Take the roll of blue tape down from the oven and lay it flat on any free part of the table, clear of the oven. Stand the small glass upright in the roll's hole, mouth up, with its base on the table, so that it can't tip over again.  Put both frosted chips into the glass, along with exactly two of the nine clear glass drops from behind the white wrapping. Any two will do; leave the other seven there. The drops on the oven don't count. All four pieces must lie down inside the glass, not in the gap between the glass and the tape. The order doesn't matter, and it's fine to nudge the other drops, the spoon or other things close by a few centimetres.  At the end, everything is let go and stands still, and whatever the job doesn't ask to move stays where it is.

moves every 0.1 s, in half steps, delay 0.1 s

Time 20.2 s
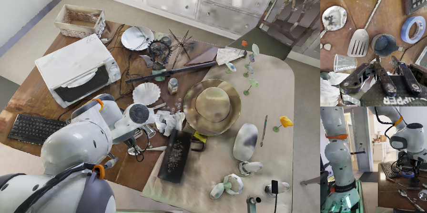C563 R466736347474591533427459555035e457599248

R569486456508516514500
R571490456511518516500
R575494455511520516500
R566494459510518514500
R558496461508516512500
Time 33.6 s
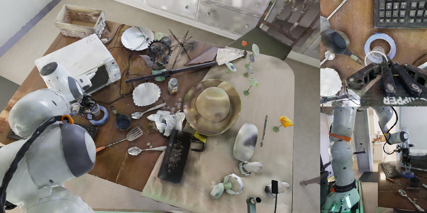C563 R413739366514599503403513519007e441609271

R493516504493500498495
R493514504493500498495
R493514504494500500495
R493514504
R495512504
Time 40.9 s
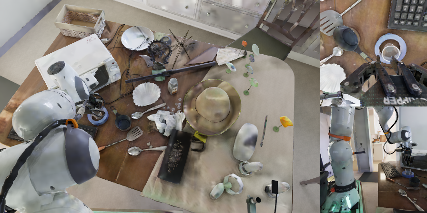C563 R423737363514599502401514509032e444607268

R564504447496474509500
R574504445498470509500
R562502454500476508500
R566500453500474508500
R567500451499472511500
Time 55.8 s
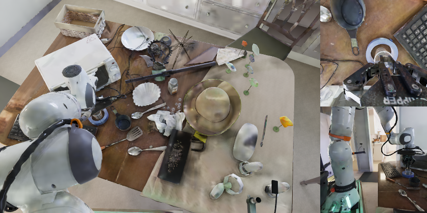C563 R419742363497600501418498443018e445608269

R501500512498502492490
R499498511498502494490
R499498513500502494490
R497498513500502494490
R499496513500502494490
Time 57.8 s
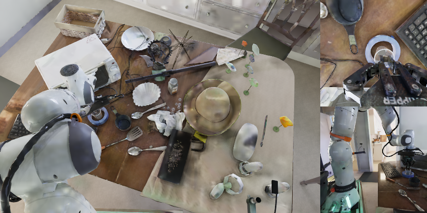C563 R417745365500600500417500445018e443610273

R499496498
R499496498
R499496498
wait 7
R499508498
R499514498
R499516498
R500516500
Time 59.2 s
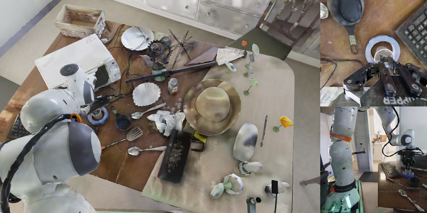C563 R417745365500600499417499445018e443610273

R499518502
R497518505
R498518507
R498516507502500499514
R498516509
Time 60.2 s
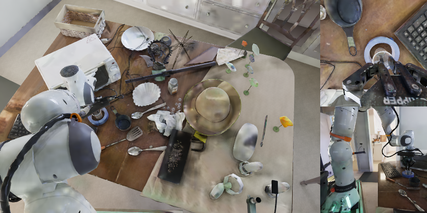C563 R417746364500600499417499444020e443610273

R500510508
R501510504
R501510502
R501510502
R502510499
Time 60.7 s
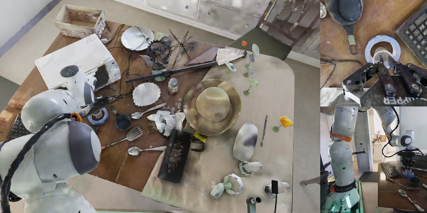C563 R417746365500600500417500444020e443610273

R502510499
R502510499
R502510499
R502510499
R502510499
R502510499
R502510499
R502510499
R502510499
R502508499499500498493
R502506499499500498494
R505476496499500498495
R513448494
R536440480500504500500
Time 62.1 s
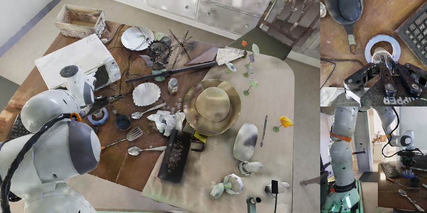C563 R417746365500600501417500445013e443610272

R561436465500508500500
R580438445498512499500
R568450444496510499500
R568460438496510501510
R569468434498510501510
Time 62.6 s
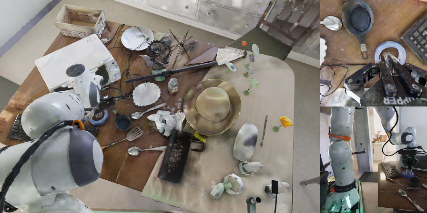C563 R427740363501600502414502450014e446607268

R578476429499510502508
R566476438499508502500
R567476442501508504500
R569476442503508503500
R577478440503510503500
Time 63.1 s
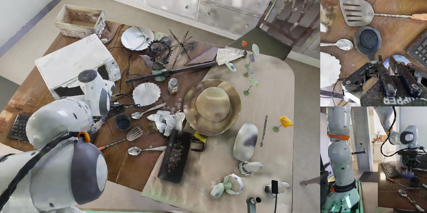C563 R440740355502600500410502457024e450603261

R562478448503506503500
R564478447503506503500
R566478445505506503500
R575480440505508503500
R562478448505506503500
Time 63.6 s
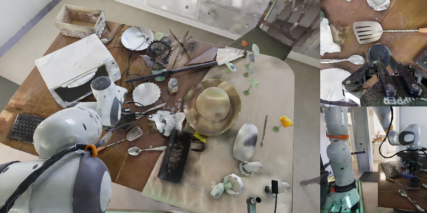C563 R454740347502600501407502464024e453601256

R566478447505506503506
R568478446504506501506
R576480444504508501500
R563480452504504501500
R563484452504506501500
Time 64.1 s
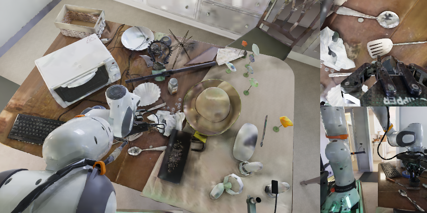C563 R469740338502600502404502473030e457599250

R567488449504506501500
R574494445504508501500
R562492452504506501500
R557508458
R548522462504502501500
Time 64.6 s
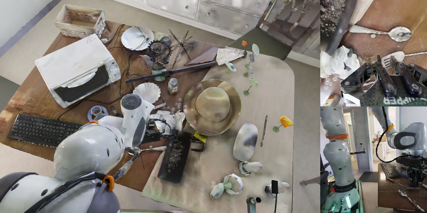C563 R482742331502600502402503480030e459598247

R544532465
R534530472
R524534481
R516534489
R511534495
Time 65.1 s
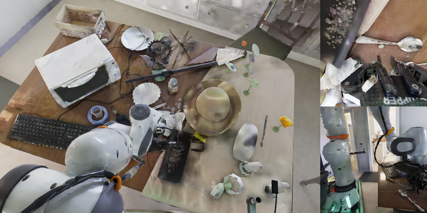C563 R488748326503600503402504482030e461599249

R509530495
R509524495
R508520498
R508516498
R506514500
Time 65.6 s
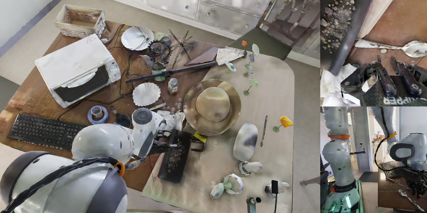C563 R489754325503600503402504481030e461601256

R506512500
R504508501
R501502502
R499498504
R499494504
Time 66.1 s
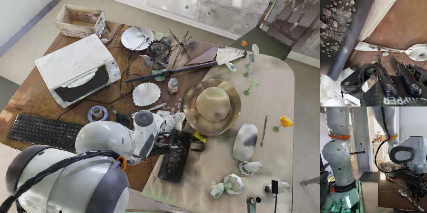C563 R490757324503600503402504481030e461602259

R500494506
R500494506
R499494504
R499494504
R499494504
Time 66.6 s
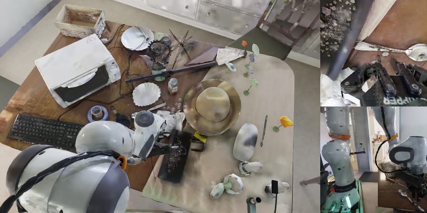C563 R490757325502600504402503480030e462602259

R499494502
R498494501
R498496499
R498496499
R498496499
R499498496
R499498496
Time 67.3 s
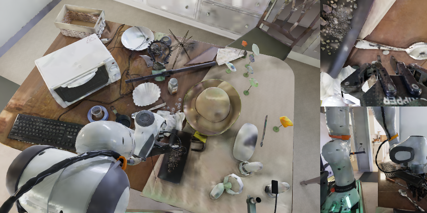C563 R490757326502600504402503480030e462602259

R499500496
R498500494
R498500494
R498500494
R499500496
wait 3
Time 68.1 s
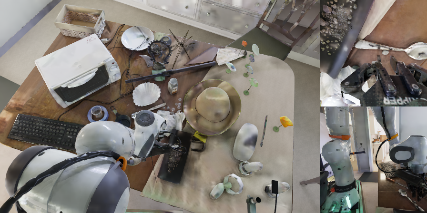C563 R490757325502600504402503480030e462602258

R499506496498500501500
R496512493
R496518493496500501500
R498522492494500500500
R499526496494498500500
R501528498
R502528501
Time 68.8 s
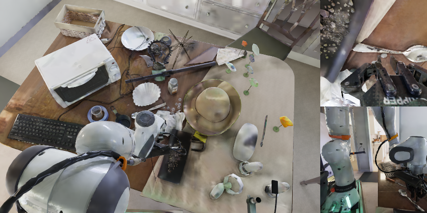C563 R490758323501600502402501480030e462602259

R503526503
R504522505
R505518509
R505516511
R505516511
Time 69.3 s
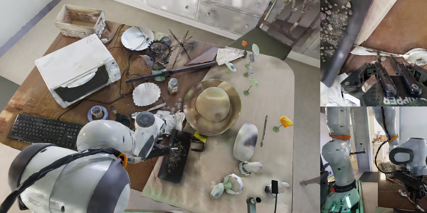C563 R489759322501600500402501480030e462603260

R505516511
R508514512
R507512511
R506510507
R505508503
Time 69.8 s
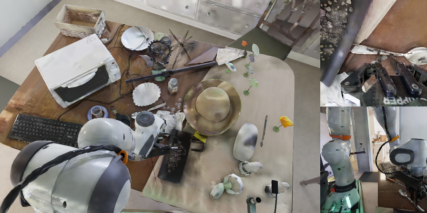C563 R490761323501600500402501480030e462604262

hold
hold
hold
R500500500498500501471
R500500500498500501471
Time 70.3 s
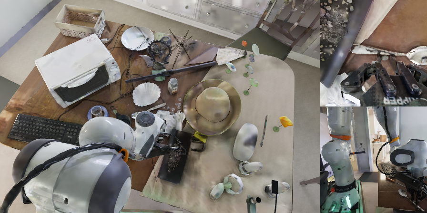C563 R490761323501600500402501479028e462604263

R500500500500500500500
R500500500500500500510
R500500500500500500511
R500500500500500500511
hold
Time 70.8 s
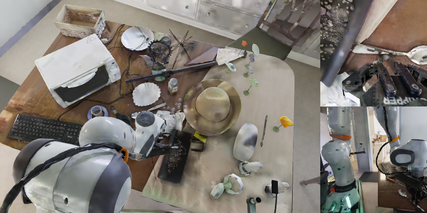C563 R490761324502600501402502479027e462604263

hold
R498500499500500500474
R498500499500500500474
R497498497500500500477
R497494497500500500485
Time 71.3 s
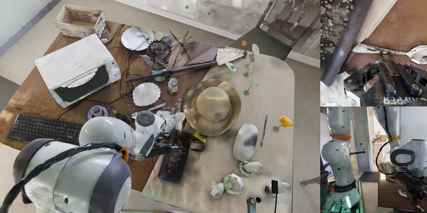C563 R490761324501600501402502479016e462604263

R497494497500500500485
R497494497500500500485
R497494497
R497494497
R497494497
R497494497
R497494497
R497494497
R497494497
R497494497
R497494497
R496494495
R498496494
R498496494
R499498496
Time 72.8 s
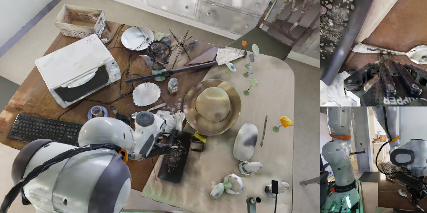C563 R490761324502600501402502479016e462604262

hold
hold
hold
hold
R498470501
R499440502
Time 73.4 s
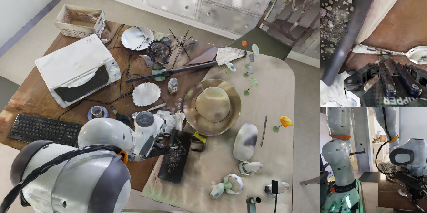C563 R490760323502600501402502479016e462603260

R491398506
R483366513
R461376525
R443398534
R431428542
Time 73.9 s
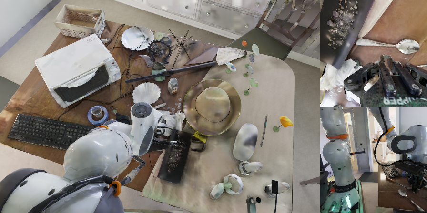C563 R487744325502600500402502479016e460598246

R422460548
R420482555
R419494559498502501490
R444502546
R443506551
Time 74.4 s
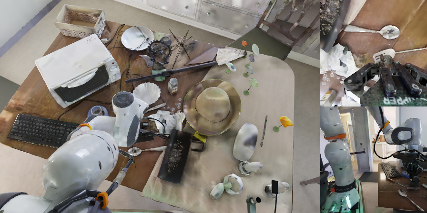C563 R471735332502600502402502479016e458597240

R439508556
R424508564
R438510554
R432512556
R429512559495502504490
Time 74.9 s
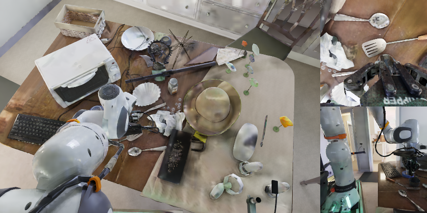C563 R461734338502600503402503479016e456598243

R418510566495502504490
R434510555495502504490
R430512556
R427514557
R416514564
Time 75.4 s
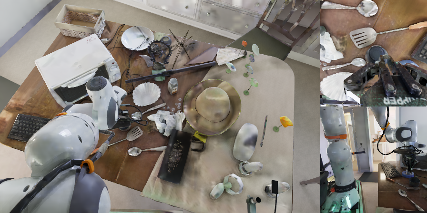C563 R450734345502600502402502480016e453599249

R432514554
R428516555497502505490
R425516558495502505490
R414516563495502505490
R429516552495502504490
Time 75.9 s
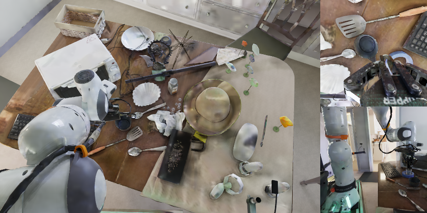C563 R438733353502600502402502480016e450601255

R424524554495502504490
R425530554495502504490
R425532554495502504490
R431532550495502504490
R443538542495502504490
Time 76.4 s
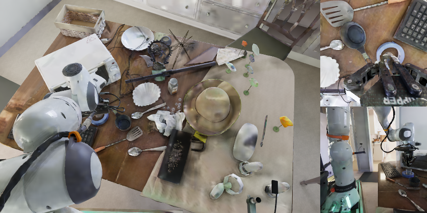C563 R426734360502600502402502481016e447603261

R456544535
R464546528
R469544525
R469540525
R469538525
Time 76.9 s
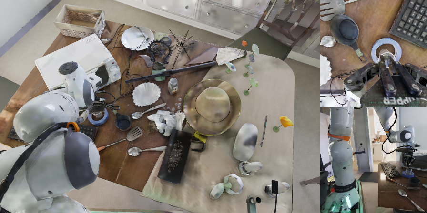C563 R421738363502600501402502481016e444606267

R469536525
R471538524
R473534522
R475530521
R477526521
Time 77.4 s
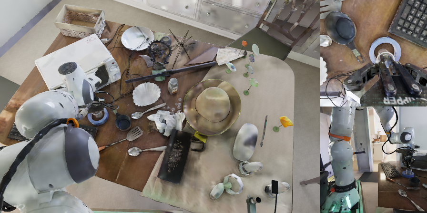C563 R420740364502600500402502481016e443608269

R479524520
R481524520
R480524518
R484522517
R489516511
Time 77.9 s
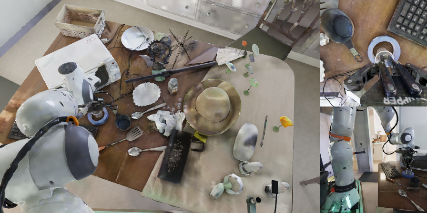C563 R418742365501600500402501481016e443609271

R496508507
R499500504
R502496501
R504494499
R503496497
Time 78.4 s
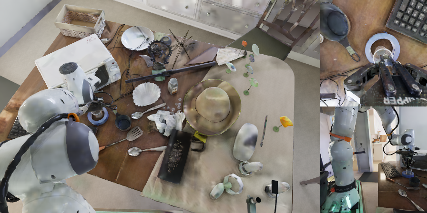C563 R417744367500600500402500482016e442611273

R503496495
R502496493
R500496494
R500496494
R500496494
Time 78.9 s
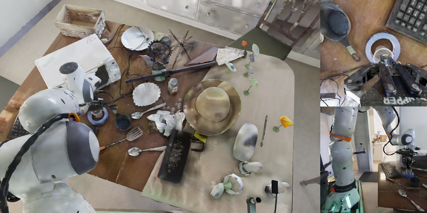C563 R417744367500600500402500482016e442610273

R503496495
R503496495
R503498495
R502498493
R502500493
R502500493
R501500496
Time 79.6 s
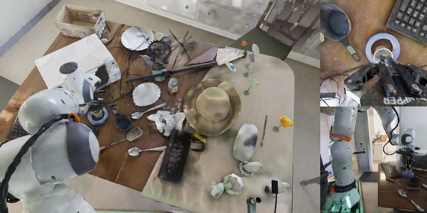C563 R417743367500600500402500481016e442610273

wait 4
R501504504
R502510508
R502514508
R502518508
R502522508
R500524508498500499490
R499526511
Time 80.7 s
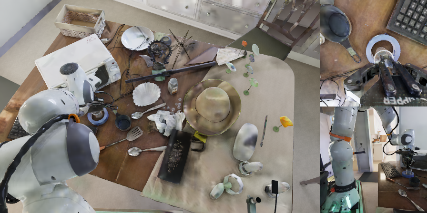C563 R417744366500600499402500481016e442610273

R499526511
R499522513
R498520515
R498516517500500500514
R498514517
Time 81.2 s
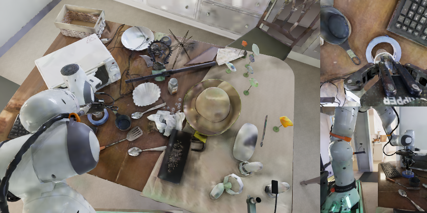C563 R418746365500600498402500481016e442611274

R498514517
R496514518500500500494
R496512518500500500488
R498512515500500500491
R499512511
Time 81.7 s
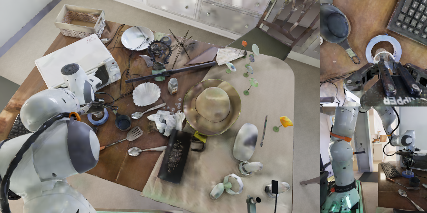C563 R417746366500600498402500481018e442611274

R500506506
hold
R500494500
R499492498
R501494496
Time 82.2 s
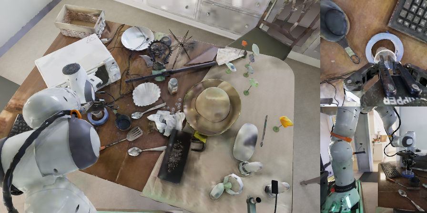C563 R417748367500600498402500481018e442613276

R501494496
R501494496
R501494496
R501494496
R501494496
R501496496
R502498493
R502500493
R502502491
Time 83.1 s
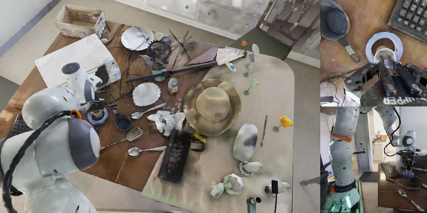C563 R417747368500600498402500481018e442613276

R500502494
R501500496
hold
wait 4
R500498500500500500493
R500496500500500500493
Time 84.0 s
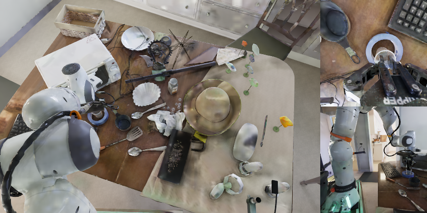C563 R417747367500600498402500481017e442612275

R504468501500498500495
R511440501
R538434504500492500500
R564438505500486500500
R585450508498482499500
